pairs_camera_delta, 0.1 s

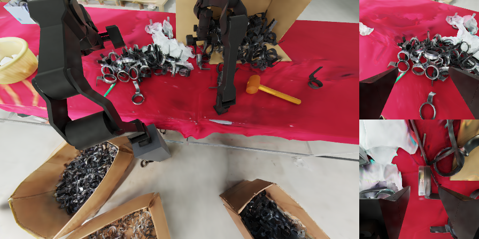R 134 -454 695, 2 43 90, 100 -7 2, 48. L -320 -303 435, -28 -37 89, 93 -34 15, 86. Camera 546, 0 -40 -92

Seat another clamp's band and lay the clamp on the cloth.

R: position x=+0 y=+10 z=+21 rotation rx=+0.0 ry=+0.1 rz=+0.3 grip=-12 | L: rotation rx=+0.0 ry=+0.0 rz=+0.1
